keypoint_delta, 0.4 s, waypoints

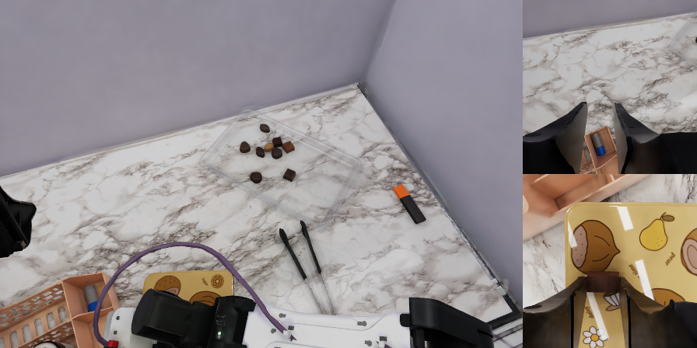R -157 677 54, -63 78 -6, -5 3 100, 32. L -350 429 208, -14 42 90, 99 -1 15, 30. Camera 765, 0 85 53, 100 0 0

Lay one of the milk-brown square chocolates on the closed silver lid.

R499499499497498512497497489 L500500500504500501496500499
